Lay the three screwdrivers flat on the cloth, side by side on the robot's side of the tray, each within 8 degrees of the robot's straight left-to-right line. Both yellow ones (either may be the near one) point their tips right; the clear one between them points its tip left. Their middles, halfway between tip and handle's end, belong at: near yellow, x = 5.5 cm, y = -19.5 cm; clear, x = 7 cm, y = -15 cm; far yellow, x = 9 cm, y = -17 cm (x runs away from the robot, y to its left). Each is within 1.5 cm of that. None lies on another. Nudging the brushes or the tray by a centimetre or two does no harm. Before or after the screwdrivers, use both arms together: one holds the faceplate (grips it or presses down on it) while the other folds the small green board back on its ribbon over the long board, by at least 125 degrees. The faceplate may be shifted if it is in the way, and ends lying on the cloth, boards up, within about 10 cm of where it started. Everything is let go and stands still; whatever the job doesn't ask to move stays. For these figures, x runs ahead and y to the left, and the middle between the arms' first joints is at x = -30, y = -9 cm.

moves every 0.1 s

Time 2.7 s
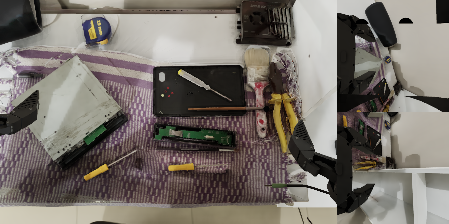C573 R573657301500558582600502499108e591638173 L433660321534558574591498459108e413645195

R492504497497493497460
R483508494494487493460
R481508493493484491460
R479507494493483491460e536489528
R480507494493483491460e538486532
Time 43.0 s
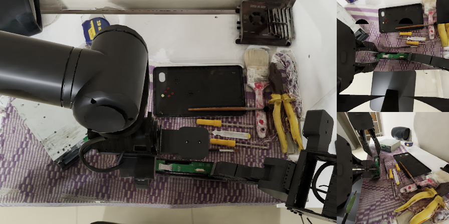C573 R525688282434571523568570478000e628606217 L490690283500600501495501400035e422591294

R497506500 L497505500
R498505500 L499503498
R499504500 L500503498e504489502
R500504500 L500503498e505487503
R500503500 L498502500
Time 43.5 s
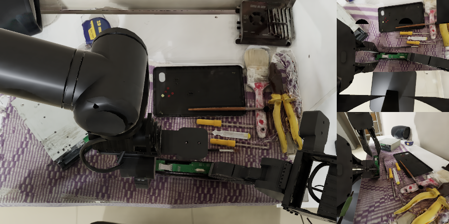C573 R524690282434571522568570477000e627608217 L490692284500600501495501400035e424588295

R500503499 L498503499
R500504499 L500503498
R500504499 L500503498
R500503500 L500503498e503494501
R500503500 L499503499e503493501
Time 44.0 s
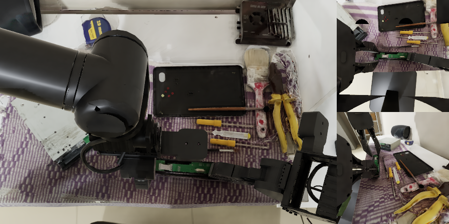C573 R524691282434571523568570477000e627608217 L490693283501600501495501400035e424587295

R500500500 L500500500
R500500500
hold
hold
R500503500 L499500500500500500494
R500505500 L499500500500500500494
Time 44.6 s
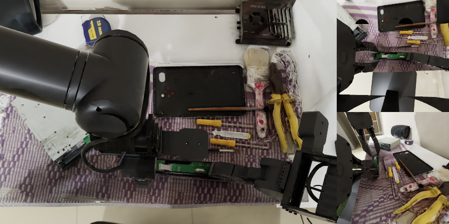C573 R525692283434571523568570477000e627608218 L491693284500600501495501400032e425586296

R500507499 L499499500500500500488
R500508498 L499499499500500500488
R501508498 L500500500500500500488
R503508497 L500500501500500500488
R504508496 L500500500500500500488
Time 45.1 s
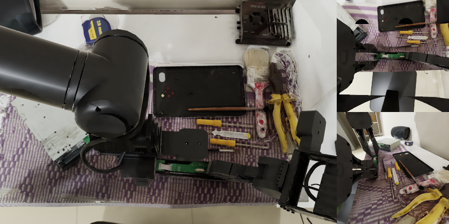C573 R523692283432570523567571478000e626609218 L491693283500600500494500400024e425586296

R504507496 L500500500500500500494
R504507496 L500500500500500500494
R504507496 L500500500500500500494
R504507496 L500500500500500500504
R504507496
R504507496
R504507496 L500497500500500500508
R504507496 L500494500
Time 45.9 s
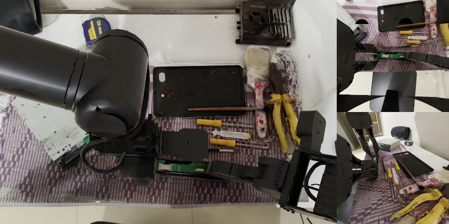C573 R523692283432570523567571478000e626609218 L491692283500600500494501400024e425586296

R504507496 L501492500
R504507496 L501492500
R504507496 L501494500500500500514
R504507496 L500497500500500500507
R504507496 L500503501
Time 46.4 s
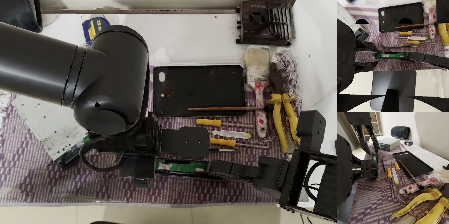C573 R523692283432570523567571478000e626609218 L490690284500600501495501400032e425584296

R504507496 L500508501e500500500
R504507496 L499507498499500499489
R504507496 L499503498500500500490
R504507496 L501498499500500500492
R504507496 L502497500
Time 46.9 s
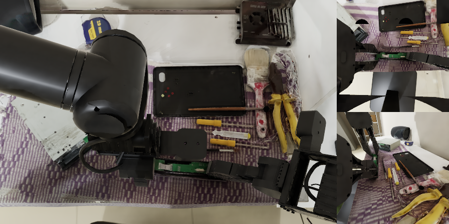C573 R523692283432570523567571478000e626609218 L490692283500600501495501400025e425585296

R504507496 L504491500
R504507496 L506485500
R504507496 L510483500500500499507
R504508496 L511484500
R504508496 L513487500
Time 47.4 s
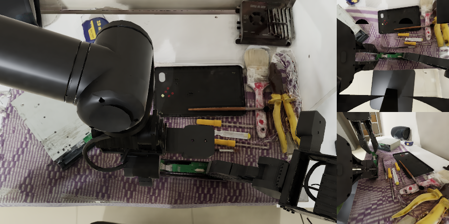C573 R523692283432570523567571478000e626609218 L493687283500600500495500400025e427581296

R504508496 L515490501
R504507496 L518493500
R504507496 L520494500e519492503
R504508496 L521497500e520494503
R504508496 L519499500
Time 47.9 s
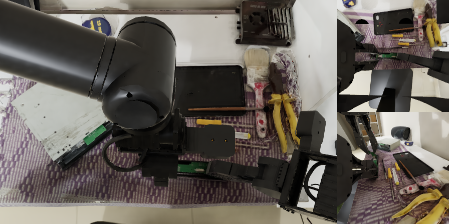C573 R523692283432570523567571478000e626609218 L500684283500600500495500400025e435579298

R504507496 L519502500
R504507496 L520504500
R504508496 L520507499
R504507496 L520509499
R504507496 L519511499
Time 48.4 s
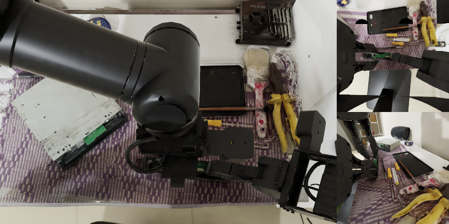C573 R523692284432570523567571478000e626609218 L508688282500600500494500400025e442581298

R504507496 L519513499
R504507496 L513508499500500499514e509514499
R504507495 L508503500500500499511e503511499
R504507495 L504497499500499499508
R504507495 L502495499
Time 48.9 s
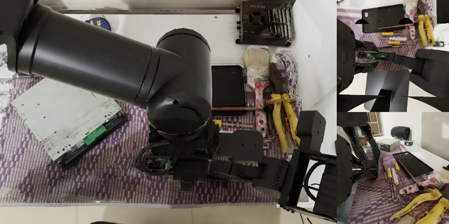C573 R523692284433570523567571478000e626609218 L511690282500600501495501400035e444585298

R504507495 L501489500500500498500
R504507496 L500483501500500496500
R504507495 L495475501499500491500
R504507495 L492470500499500488500
R504507496 L495480499500500492500
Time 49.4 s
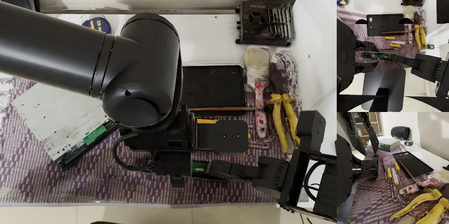C573 R523692284433570523567571478000e626609218 L509681283511599500496501400035e433582297

R504507496 L500492497
R504507495 L502498498
R504507495 L502499500
R504507496 L502499500
R504507495 L502499500
R504507495
R504507496
R504507495
R504507495
R505493495 L489486502
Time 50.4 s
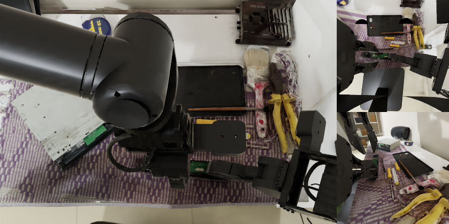C573 R524692283433571523567571478000e627608217 L508679282513599500495501400035e429581296

R505479495 L477473504
R514463496500500500540 L465466507
R524455495501500500540 L459467507
R526468495501500499540 L467477506
R516481497501500499525 L480487504
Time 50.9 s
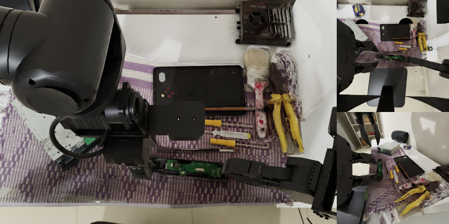C573 R532677280434571522568570477040e632595212 L493666285513599500495501400035e413573291

R510489496501500500513 L486493501
R508490497501500500506 L488494502
R507493497 L491495501e493488495
R505494499 L493496501e495486495
R505494499 L492498501
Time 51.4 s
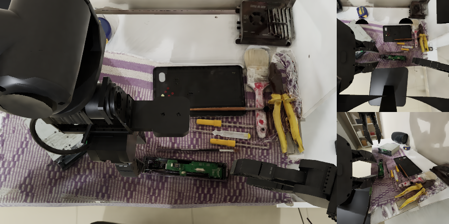C573 R536673279434571523568570477049e633590209 L488663286513599501495501400035e408570288

R505494499 L492498501
R504495498 L492498500
R504495498 L493498500
R502496499 L496498500e498493498
R501498500 L498499500e500493499
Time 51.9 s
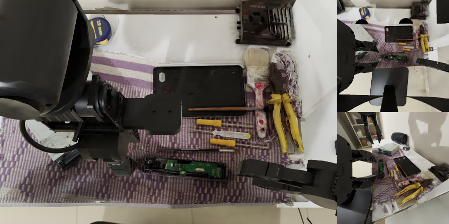C573 R538672278434572523568570477049e634587208 L486662286513599500495501400035e406568287

L498500500
L499501499
hold
hold
hold
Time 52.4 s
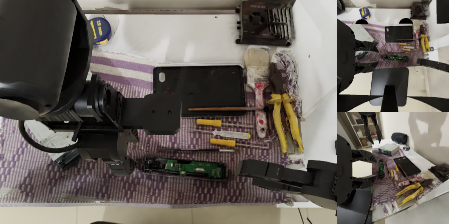C573 R538671278434571523568570477049e634587208 L486662286513599500495501400035e406567287

hold
hold
hold
hold
hold
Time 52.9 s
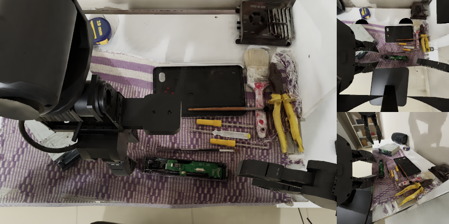C573 R538671278434571523568570477049e634587208 L486662286513599500495501400035e406567287

hold
hold
hold
hold
hold
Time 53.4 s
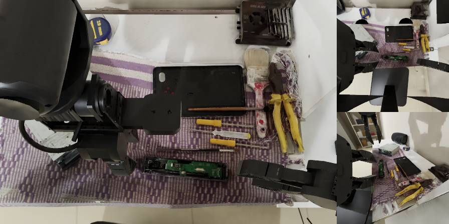C573 R538671278434571523568570477049e634587208 L486662286513599500495501400035e406567287

done
